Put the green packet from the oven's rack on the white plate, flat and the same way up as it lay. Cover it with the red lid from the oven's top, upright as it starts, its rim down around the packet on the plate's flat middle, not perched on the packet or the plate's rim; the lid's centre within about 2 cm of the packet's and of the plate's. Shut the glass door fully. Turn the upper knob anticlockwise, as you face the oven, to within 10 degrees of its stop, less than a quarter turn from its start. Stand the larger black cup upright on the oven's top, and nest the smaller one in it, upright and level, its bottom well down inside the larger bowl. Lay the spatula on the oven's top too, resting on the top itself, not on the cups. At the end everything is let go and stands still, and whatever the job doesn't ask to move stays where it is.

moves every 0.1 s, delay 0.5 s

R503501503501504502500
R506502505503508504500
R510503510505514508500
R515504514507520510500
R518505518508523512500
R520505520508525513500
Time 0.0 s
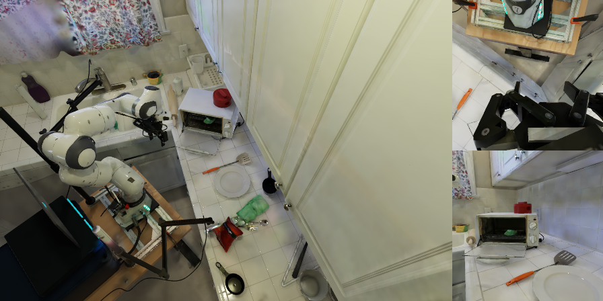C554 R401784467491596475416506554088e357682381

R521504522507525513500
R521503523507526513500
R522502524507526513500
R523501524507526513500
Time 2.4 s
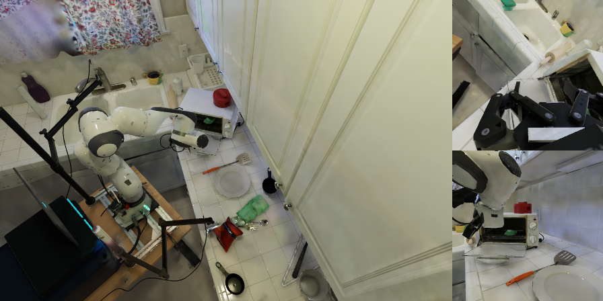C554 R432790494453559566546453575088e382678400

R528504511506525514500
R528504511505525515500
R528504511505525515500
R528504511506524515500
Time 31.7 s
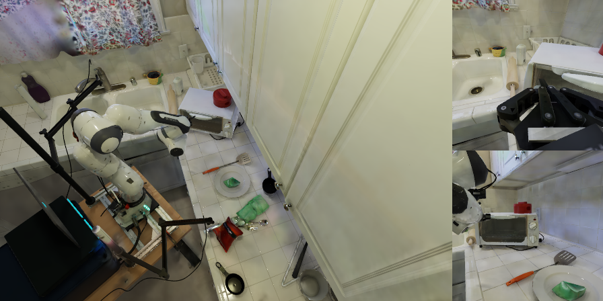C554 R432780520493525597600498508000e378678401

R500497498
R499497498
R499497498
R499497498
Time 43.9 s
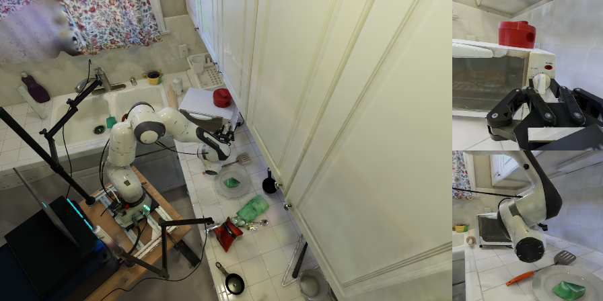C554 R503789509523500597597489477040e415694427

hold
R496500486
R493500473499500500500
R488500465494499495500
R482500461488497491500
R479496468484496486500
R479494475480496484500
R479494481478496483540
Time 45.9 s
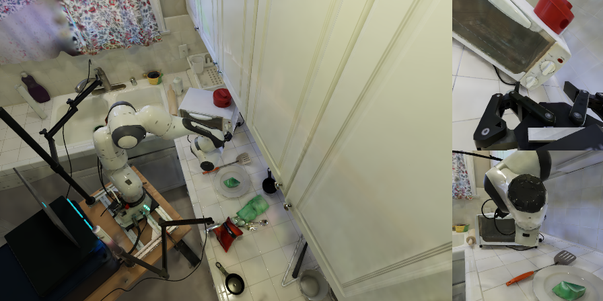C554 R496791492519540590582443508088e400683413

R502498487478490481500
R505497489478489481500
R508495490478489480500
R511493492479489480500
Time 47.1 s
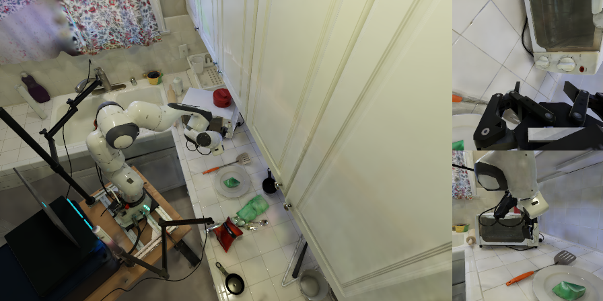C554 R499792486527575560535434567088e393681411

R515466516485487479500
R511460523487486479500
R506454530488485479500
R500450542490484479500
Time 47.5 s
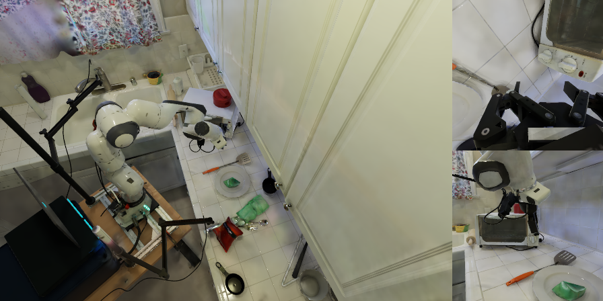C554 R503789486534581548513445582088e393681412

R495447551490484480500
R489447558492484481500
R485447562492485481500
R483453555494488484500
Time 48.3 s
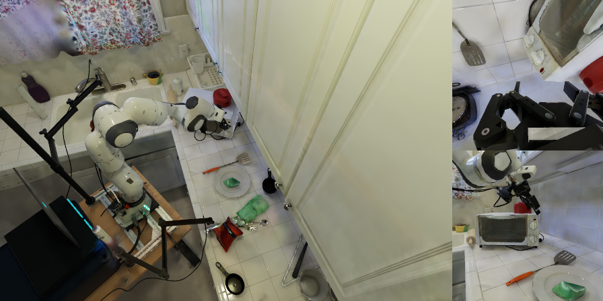C554 R503769506551577540469474591088e391680412

R486471530497495490500
R483470534497495489500
R485473530497496491500
R486475528498496492500
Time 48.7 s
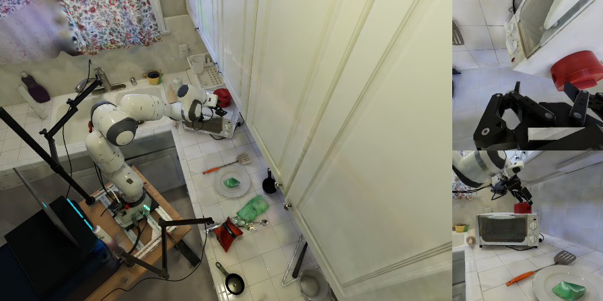C554 R497760521556572541456483588088e390680413

R488477525498497492500
R489479523498497492500
R490481521499497493500
R491483519499498494500
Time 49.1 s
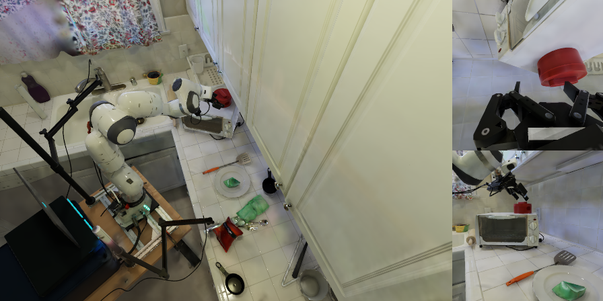C554 R492754529560569542451490587088e389680414

R494486515500498495500
R495488513500499496500
R496489513500498496500
R495488513499498496500
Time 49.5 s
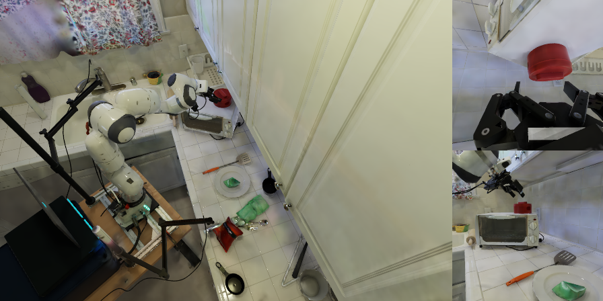C554 R488750535562566542448495585088e388680414

R494488514499498495500
R494487514499498495500
R495489512500499496500
R497490510500499497500
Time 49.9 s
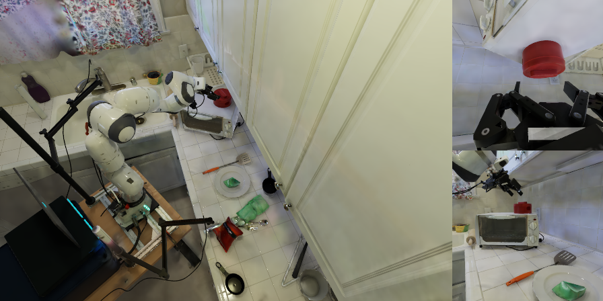C554 R486748538563564543446497584088e388680415

R498491508
R499492507
R499492507
R499492507
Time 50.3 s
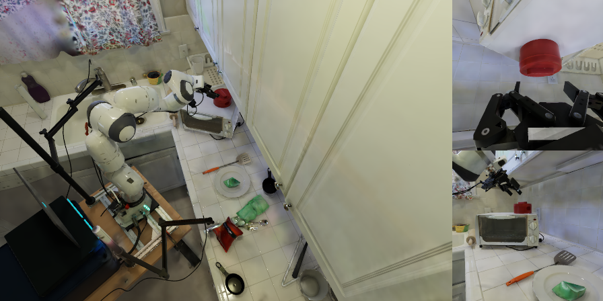C554 R485746540564563543445499584088e388680415

R499493506
R500496504
R501498501
hold
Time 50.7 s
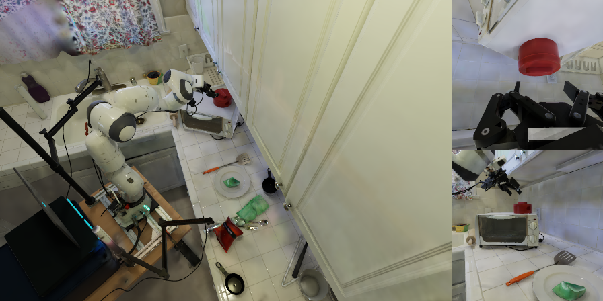C554 R485746540564563543445499584088e388680416

hold
hold
hold
hold
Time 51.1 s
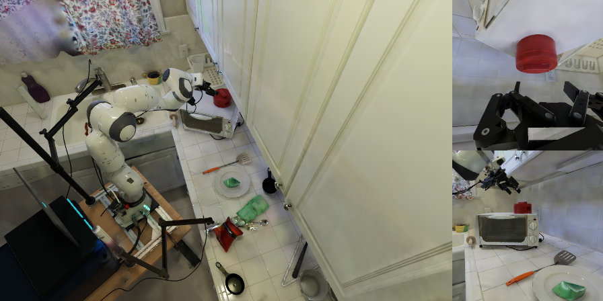C554 R484744542565562544444500583088e388680416

hold
hold
R506508504
R513515508500501500500
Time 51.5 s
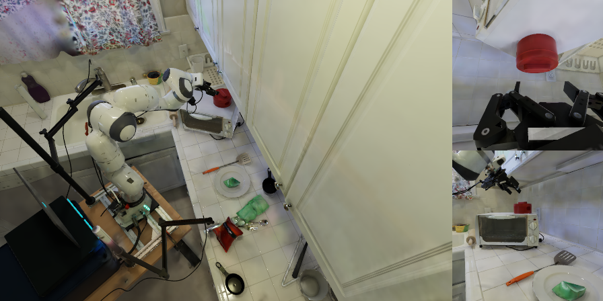C554 R484744542566562543445500583088e388680416

R520522513
R524525516
R523522517
R521518517
R518513516
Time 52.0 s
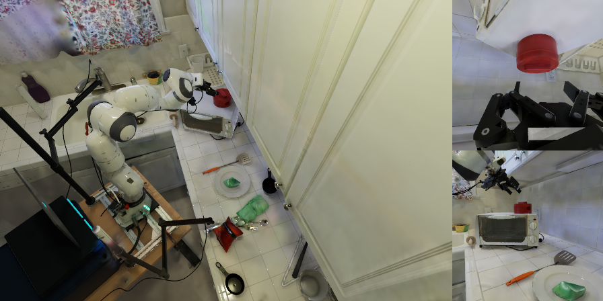C554 R485745542566562543445500583088e389681417

R515509514
R512506512
R509504510
R508503509
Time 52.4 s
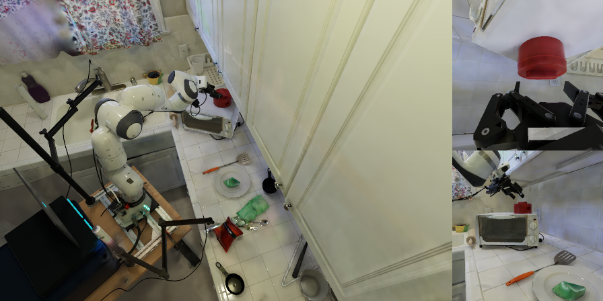C554 R490752544566563541447501585088e393683422

R508503508
R508504508
R508504508
R506503507
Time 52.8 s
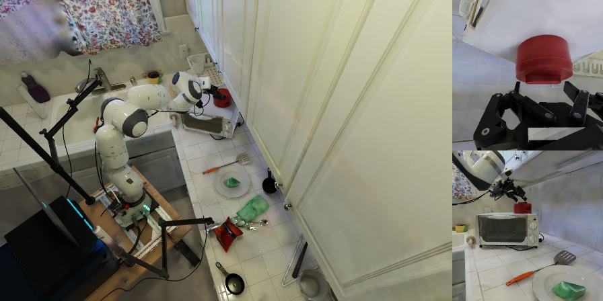C554 R494756547566563541447501585088e397685426

R504501506
R502499504
R502498503
R501498503
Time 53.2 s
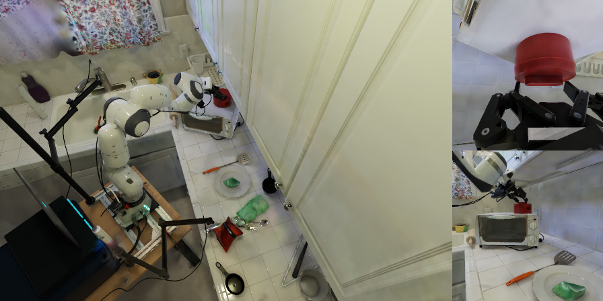C554 R496757549566563541447501585088e398686428

R501499502
R500500502501499500460
R499500502501500500460
R499500502500500500460
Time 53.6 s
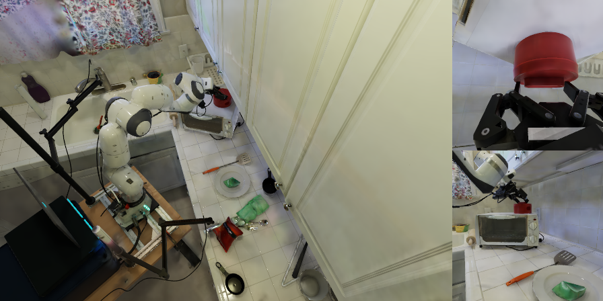C554 R497758550566563541447501585088e399687429

R499500501500501500460
R499500500500500500460
R499500500500501500460
hold
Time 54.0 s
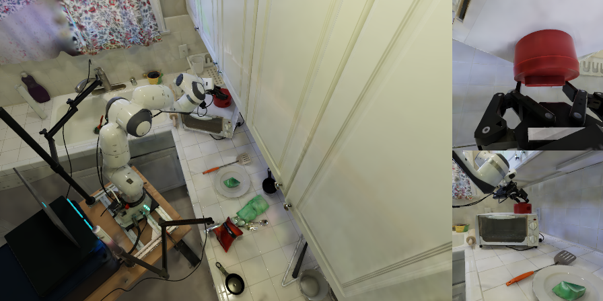C554 R498757550566562543446500584080e400687429

hold
hold
hold
hold
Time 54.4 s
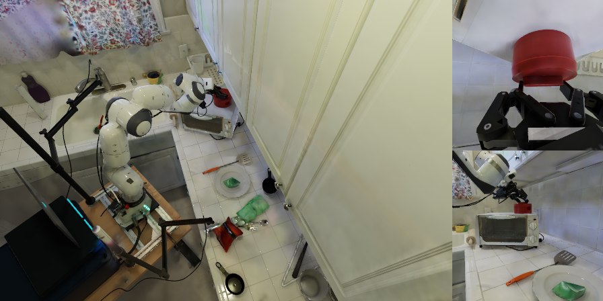C554 R498757550566562543445500584076e399687429

hold
hold
hold
hold
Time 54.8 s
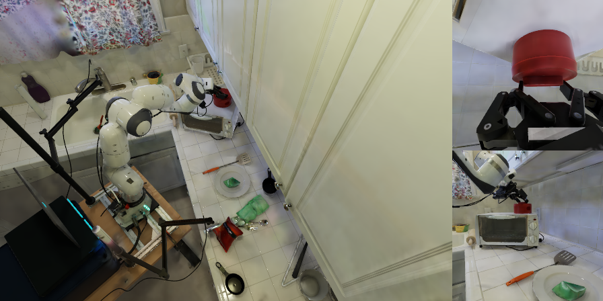C554 R497757550566561543446499584076e399687429

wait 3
R503489493
R506478486499502500490
R511474474500504500490
R514472462499506500490
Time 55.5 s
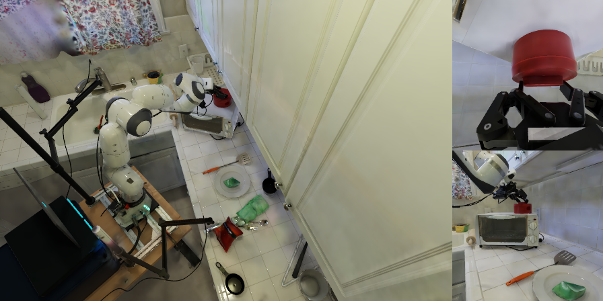C554 R498757550566562543446500584076e399687429

R516475454499506500490
R509484461499504500490
R506491458499503501490
R505495455498504501490
R507496449498504501490
R504496456499503501490
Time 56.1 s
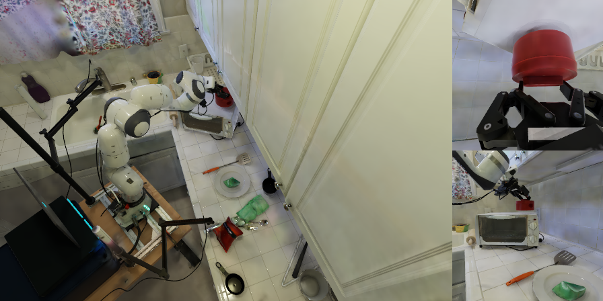C554 R502752545569561539451499587076e398686427

R503497454499504501490
R503498453499504501490
R504499449499505500490
R502499456500504500490
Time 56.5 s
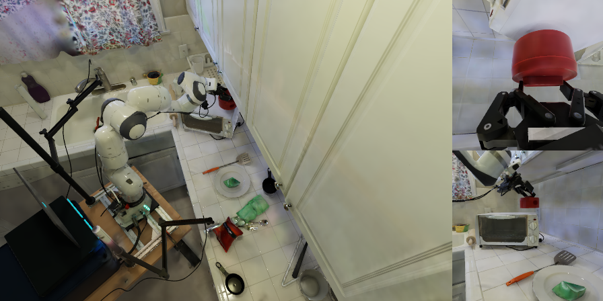C554 R507749535571561535457499590076e396684422

R501501454500504500490
R500502453501505501490
R501504450501506501490
R499503458501505500490
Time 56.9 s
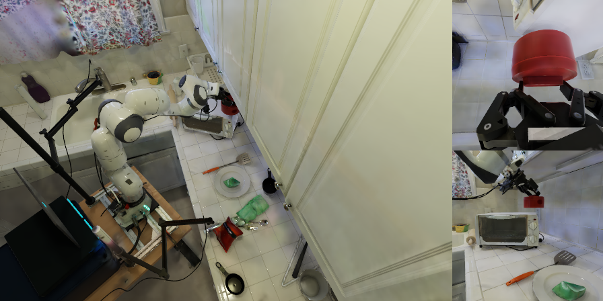C554 R512749523573561530462500593076e395682418

R498504457501505500490
R497507456501505500490
R498509451501506501490
R496507459501505501490
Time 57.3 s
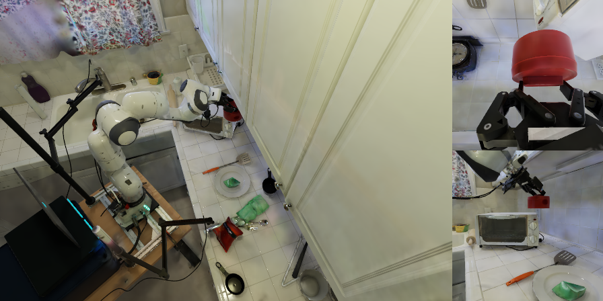C554 R515750511575562524469501595076e393681414

R495509459501505501490
R494511458501506500490
R494514454501507500490
R493512461501506500490
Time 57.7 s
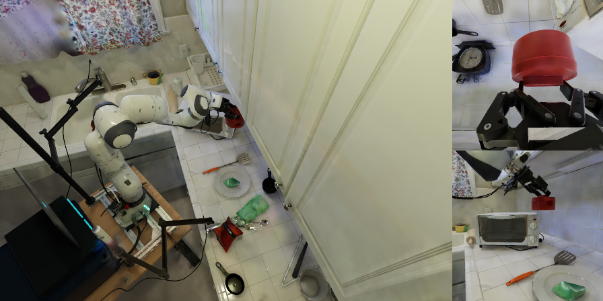C554 R518752499577561519475501597076e391680410

R492513460501506501490
R491515459501507500490
R491518454501508500490
R491515462501506500490
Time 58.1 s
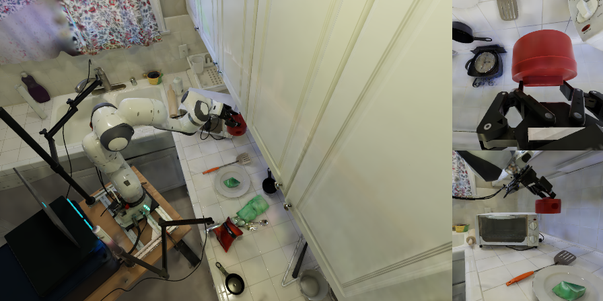C554 R520755488578561514482501598076e390679407

R490516461501506501490
R489517461501507501490
R488521457500508501490
R487517464500506501490
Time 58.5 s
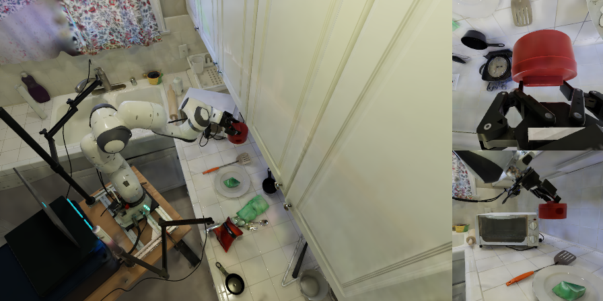C554 R521760476579561508490500600076e389679405

R486518464501506501490
R486518462501506500490
R486521457501507500490
R486518464501506500490
